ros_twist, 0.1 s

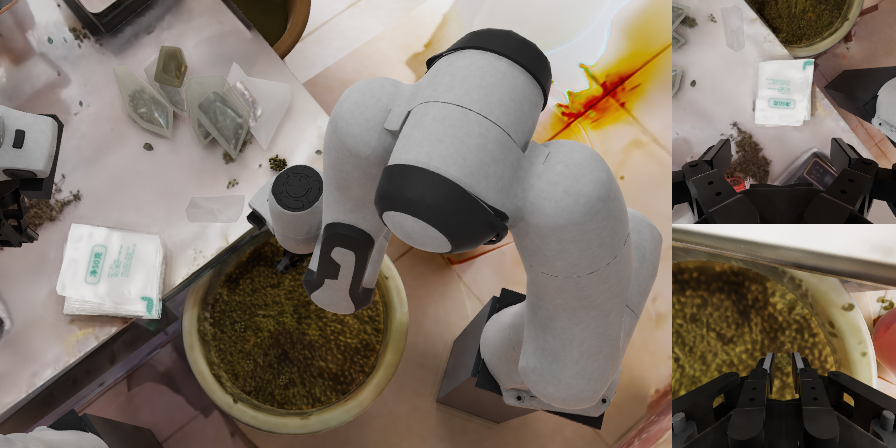R 264 -71 396, 1 0 -100, 55 -83 1, 17. L 313 256 763, -1 -2 -100, -95 30 1, 85. Camera -106 -25 1648, 31 -9 -95, -27 -96 0

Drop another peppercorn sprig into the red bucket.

right_twist: {linear: {x: 0.000, y: 0.000, z: 0.000}, angular: {x: 0.00, y: 0.00, z: 0.00}}
right_gripper: {position: 0.017}
left_twist: {linear: {x: 0.000, y: 0.000, z: 0.000}, angular: {x: 0.00, y: 0.00, z: 0.00}}
left_gripper: {position: 0.085}
